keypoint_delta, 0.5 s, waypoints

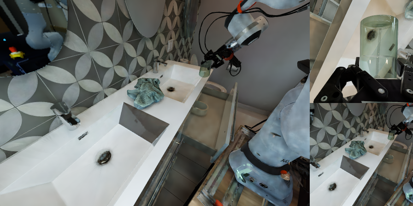R 368 314 790, -55 79 29, -83 -56 -3, 71. Camera 446, 0 65 76, 100 0 0

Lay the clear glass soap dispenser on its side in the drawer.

R641553558503501424574564481
